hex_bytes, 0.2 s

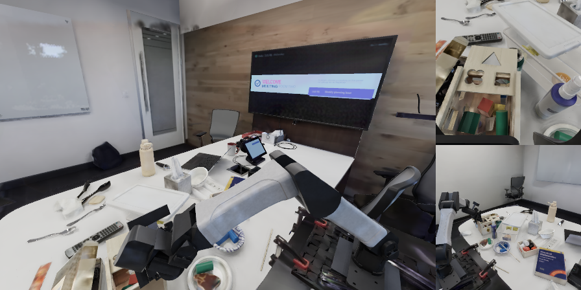R -152 471 342, -48 59 65, 78 -6 63, 64. Camera 648, 1 34 94, 100 -3 0

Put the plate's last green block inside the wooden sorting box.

72990D7697977D383C1F0
